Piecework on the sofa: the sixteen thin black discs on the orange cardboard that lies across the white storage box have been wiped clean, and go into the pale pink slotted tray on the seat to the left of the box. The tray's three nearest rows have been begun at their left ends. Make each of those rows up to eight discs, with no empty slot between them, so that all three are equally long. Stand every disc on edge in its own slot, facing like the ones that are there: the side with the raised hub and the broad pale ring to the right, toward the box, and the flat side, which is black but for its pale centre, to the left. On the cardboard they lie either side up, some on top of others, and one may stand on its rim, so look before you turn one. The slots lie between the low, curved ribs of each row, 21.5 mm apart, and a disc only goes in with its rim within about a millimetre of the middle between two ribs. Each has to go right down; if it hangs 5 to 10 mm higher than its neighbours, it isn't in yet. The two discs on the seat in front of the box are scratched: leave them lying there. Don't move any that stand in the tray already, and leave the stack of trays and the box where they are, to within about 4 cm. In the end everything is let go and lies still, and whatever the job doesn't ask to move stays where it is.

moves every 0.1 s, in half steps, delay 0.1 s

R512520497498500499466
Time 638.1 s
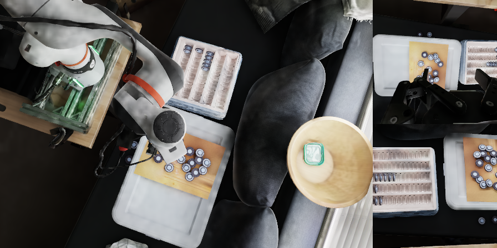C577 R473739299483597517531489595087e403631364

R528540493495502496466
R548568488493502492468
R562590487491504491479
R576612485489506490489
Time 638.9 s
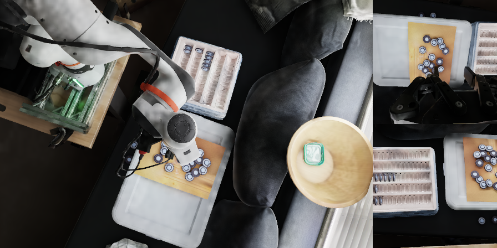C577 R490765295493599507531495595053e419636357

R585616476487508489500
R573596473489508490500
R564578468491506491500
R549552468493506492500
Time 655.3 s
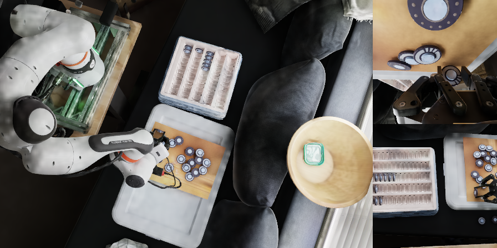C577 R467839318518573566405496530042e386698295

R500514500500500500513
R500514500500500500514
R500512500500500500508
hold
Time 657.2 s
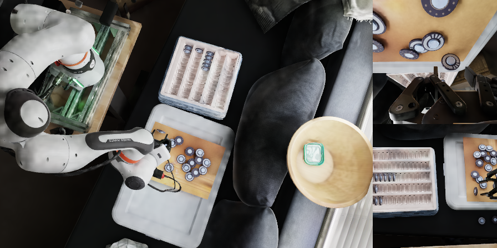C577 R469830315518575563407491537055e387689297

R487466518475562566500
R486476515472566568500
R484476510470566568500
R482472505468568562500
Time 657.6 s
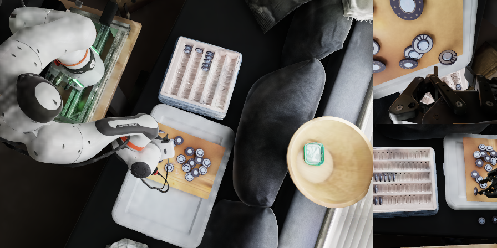C577 R471828317510585551430469565055e401676302

R482470500466572557500
R480470499463574553477
R479470501462576551477
R481468502461578545480
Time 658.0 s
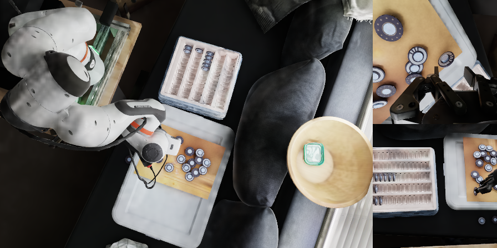C577 R471829317499593536465466587042e420667312

R486466502459580540490
R488466503457580535500
R488468506456580532500
R488472507461574526500
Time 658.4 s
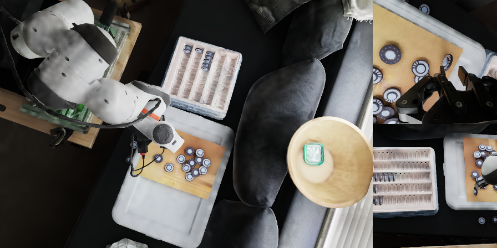C577 R471828317490597520499479598032e435662324

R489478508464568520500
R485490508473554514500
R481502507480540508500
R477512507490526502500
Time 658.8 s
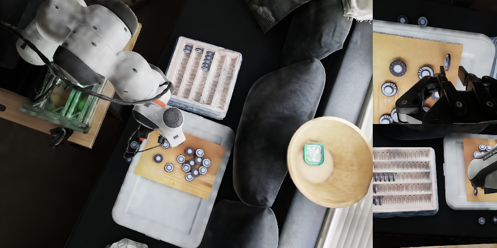C577 R472828318483598507527498596032e447660337

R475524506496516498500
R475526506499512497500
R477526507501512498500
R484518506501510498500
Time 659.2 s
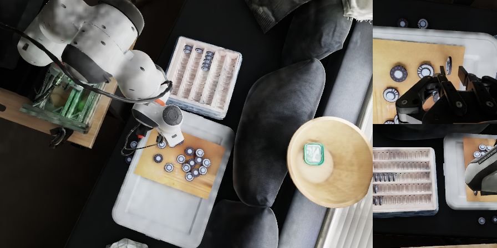C577 R470832318482598505530500595032e450663338

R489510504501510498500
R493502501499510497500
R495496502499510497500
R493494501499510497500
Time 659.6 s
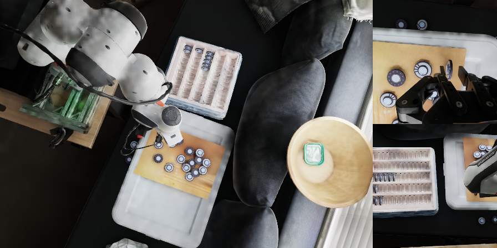C577 R469834318482598505530500595032e451665337

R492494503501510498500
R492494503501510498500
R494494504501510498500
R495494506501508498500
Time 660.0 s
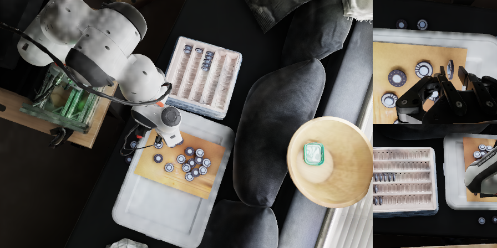C577 R469834318483598505532500595032e451665337

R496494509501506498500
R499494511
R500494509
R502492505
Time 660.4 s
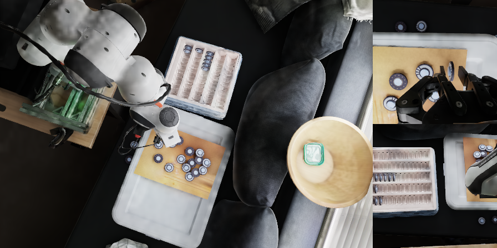C577 R468834318483598506535500594032e450665336

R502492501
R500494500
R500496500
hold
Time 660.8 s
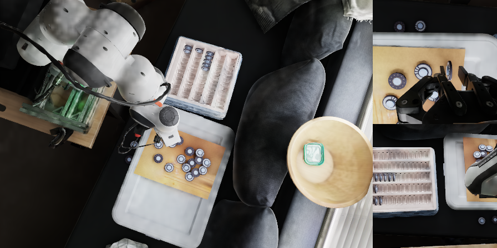C577 R468833318484599506535500594032e450664337

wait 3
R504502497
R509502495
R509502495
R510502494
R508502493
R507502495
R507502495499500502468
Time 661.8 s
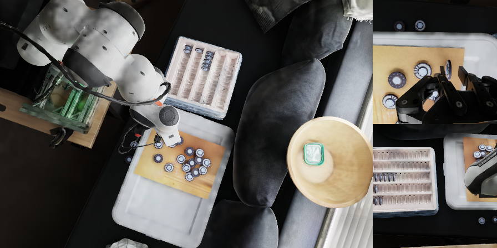C577 R469833319484599506535500594032e450664337

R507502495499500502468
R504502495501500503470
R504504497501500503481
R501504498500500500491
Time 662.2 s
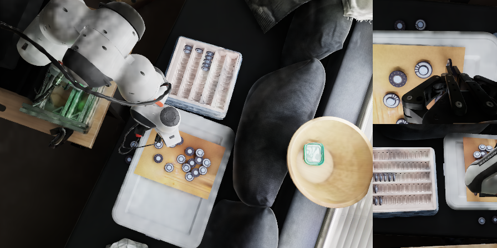C577 R470833318484598506535500594005e450664337

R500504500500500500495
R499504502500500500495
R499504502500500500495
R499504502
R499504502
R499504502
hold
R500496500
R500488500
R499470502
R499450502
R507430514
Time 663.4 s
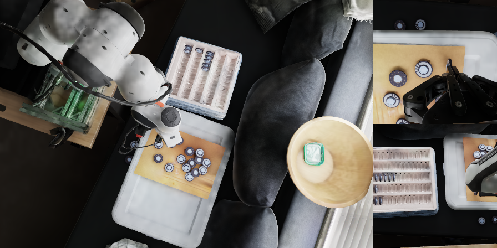C577 R470833318484598506535500594005e449663337

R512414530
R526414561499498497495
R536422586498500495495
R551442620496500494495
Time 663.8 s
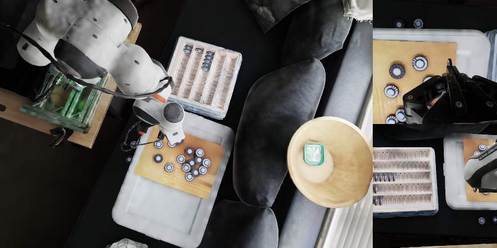C577 R474825321485599506535499594005e447658341

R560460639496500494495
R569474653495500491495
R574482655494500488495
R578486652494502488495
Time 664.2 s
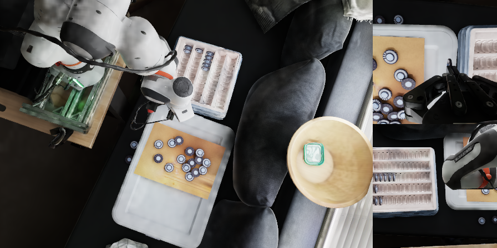C577 R484821342487599505534499594005e449654353

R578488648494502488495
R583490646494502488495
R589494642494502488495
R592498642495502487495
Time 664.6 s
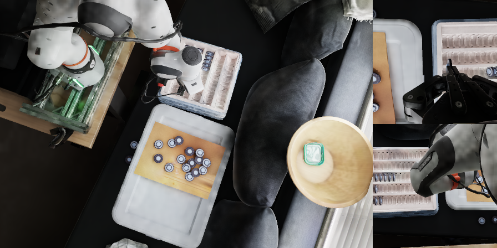C577 R496819367492600503534500594005e453654367

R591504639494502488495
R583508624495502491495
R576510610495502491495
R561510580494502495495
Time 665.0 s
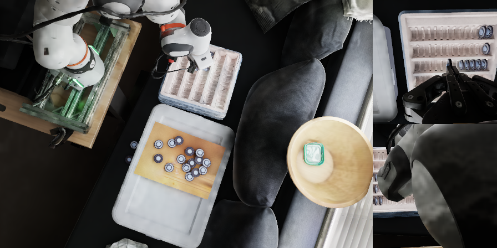C577 R509819393498600502534498594005e455656381

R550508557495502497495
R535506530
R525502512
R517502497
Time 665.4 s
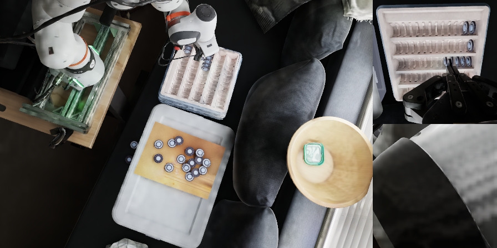C577 R514820402499600502534499594005e457659387

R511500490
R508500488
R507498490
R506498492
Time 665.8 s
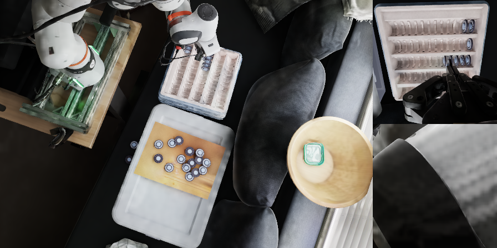C577 R515820402499600502535499594005e457659387

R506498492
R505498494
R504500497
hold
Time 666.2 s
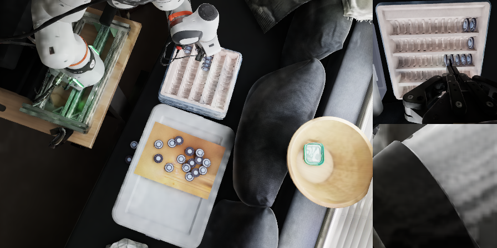C577 R516820401499600500535500594005e457659388

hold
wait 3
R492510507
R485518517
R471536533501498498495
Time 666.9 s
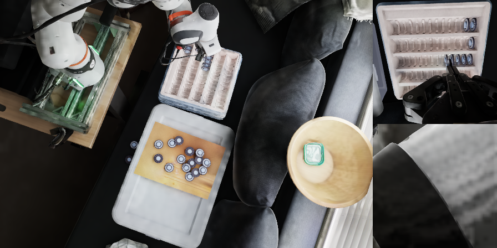C577 R515820401499600500535500594005e457660389

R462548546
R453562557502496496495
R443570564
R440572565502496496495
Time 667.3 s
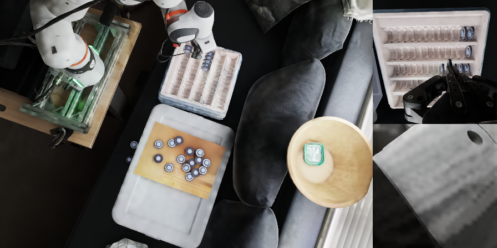C577 R509828409498600500533501594005e460665395

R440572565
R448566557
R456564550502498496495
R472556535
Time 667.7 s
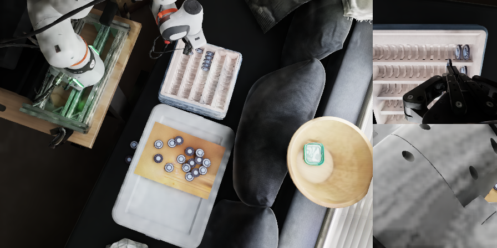C577 R500839418498600499531502595005e462672402

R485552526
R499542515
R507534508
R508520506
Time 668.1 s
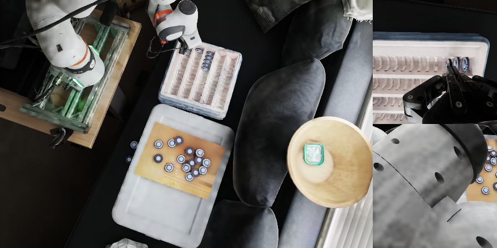C577 R497845420498600499530502595005e463677406

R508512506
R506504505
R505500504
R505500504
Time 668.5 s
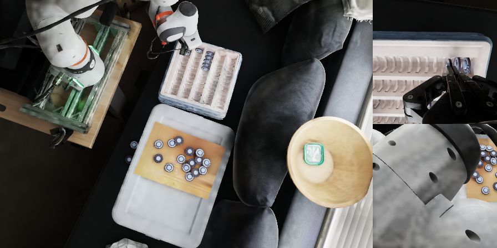C577 R498847421498600499530502595005e464680407

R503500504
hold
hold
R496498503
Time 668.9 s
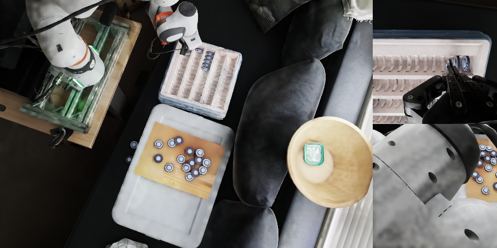C577 R499847421499600499531501595005e464680407

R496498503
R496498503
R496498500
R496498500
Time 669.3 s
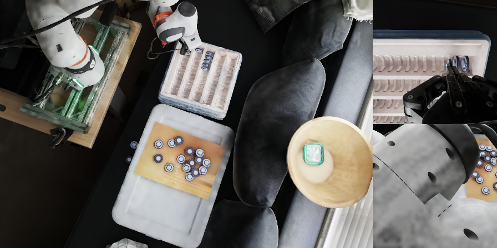C577 R499848421500600500531500595005e464680407

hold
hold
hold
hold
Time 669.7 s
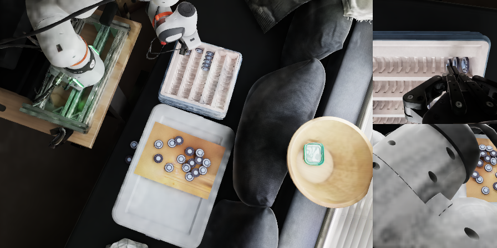C577 R498848421500600500532500595005e464680407

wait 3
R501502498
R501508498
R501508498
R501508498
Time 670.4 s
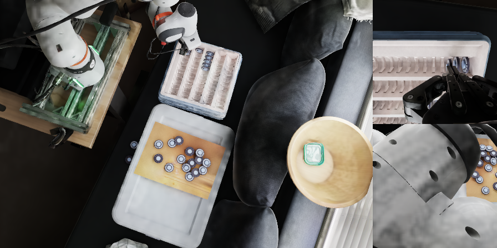C577 R498848421499600500531500595005e464680406

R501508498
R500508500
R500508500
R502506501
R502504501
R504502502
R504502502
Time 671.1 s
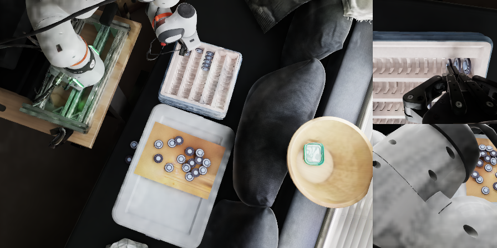C577 R498849421500600500531500595005e465681406

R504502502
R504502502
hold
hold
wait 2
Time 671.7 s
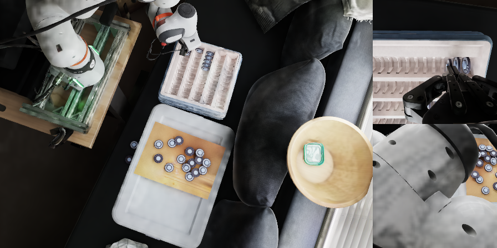C577 R498849421500600500531500595005e465682407

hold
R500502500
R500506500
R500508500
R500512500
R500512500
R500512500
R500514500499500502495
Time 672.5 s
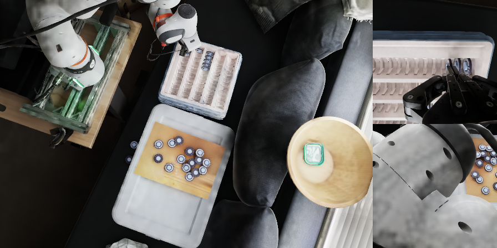C577 R498850421499600500531500595005e465683407

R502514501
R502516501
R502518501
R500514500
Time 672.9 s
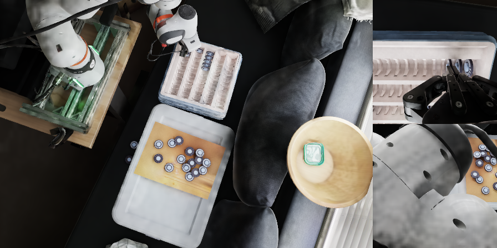C577 R498853421499600500531501595005e466685407

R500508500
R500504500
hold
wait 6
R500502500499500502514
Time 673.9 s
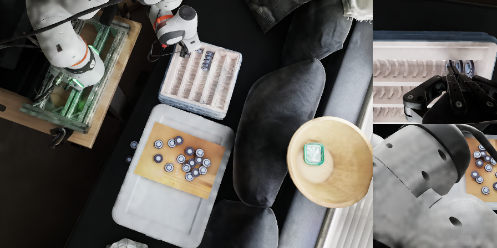C577 R498853421499600500531501595005e466686407

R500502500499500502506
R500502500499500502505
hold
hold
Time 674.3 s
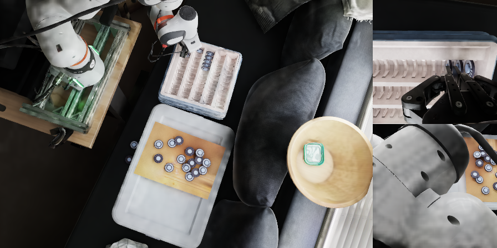C577 R498854421498600500531501595011e466686407

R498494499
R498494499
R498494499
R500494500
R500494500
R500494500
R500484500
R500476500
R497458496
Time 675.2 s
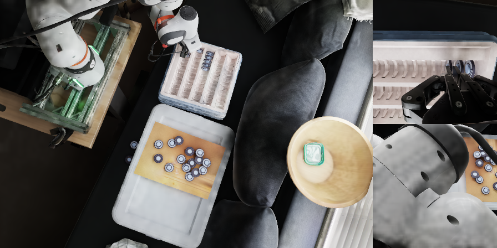C577 R498854421498600499531501595011e466686407

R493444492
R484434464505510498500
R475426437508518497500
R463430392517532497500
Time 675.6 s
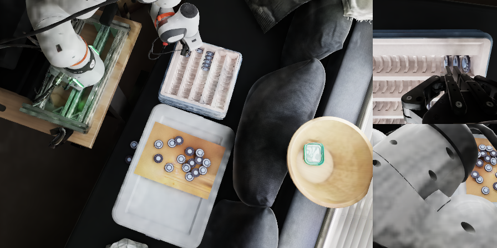C577 R499848420498600500533500594011e465681404

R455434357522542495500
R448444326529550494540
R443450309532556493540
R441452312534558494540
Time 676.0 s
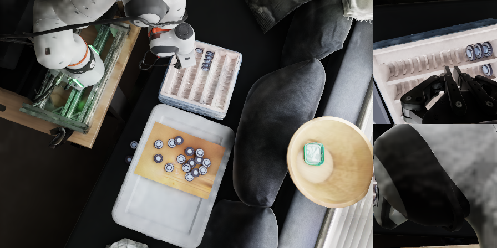C577 R494841399500599510553491585018e467674379

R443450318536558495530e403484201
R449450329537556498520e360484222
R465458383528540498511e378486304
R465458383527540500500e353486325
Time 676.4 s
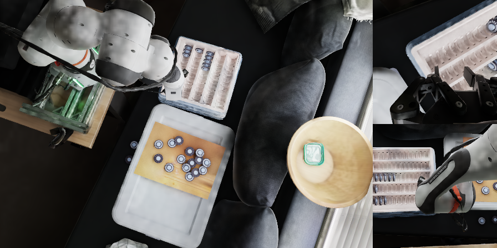C577 R487836371505597525574479565052e457672339

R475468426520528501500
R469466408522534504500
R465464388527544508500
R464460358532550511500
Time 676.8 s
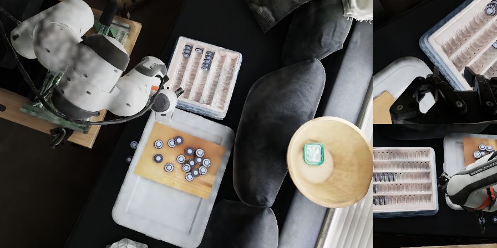C577 R482832355509593536583473549053e436672317

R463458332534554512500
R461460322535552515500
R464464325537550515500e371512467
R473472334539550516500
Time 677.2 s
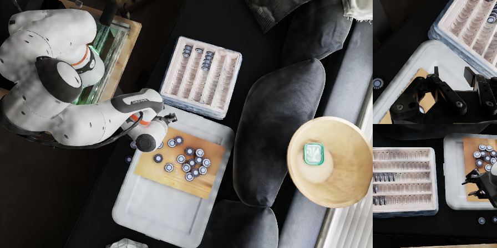C577 R473826329514587548595474520053e409670306

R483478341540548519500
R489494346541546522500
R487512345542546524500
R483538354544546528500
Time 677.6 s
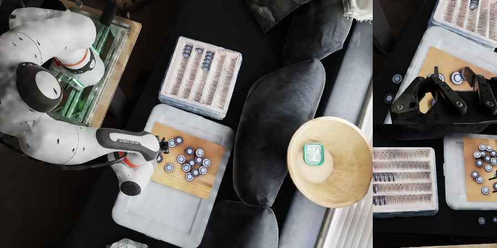C577 R467819303519577561598482493053e398673303

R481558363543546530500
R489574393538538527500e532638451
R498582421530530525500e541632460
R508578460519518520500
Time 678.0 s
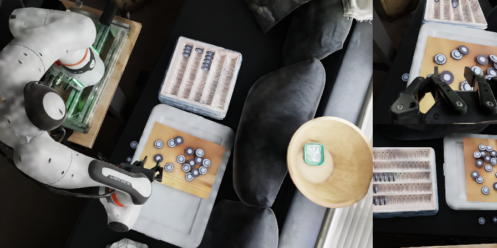C577 R462822282526565571595495469053e397686298

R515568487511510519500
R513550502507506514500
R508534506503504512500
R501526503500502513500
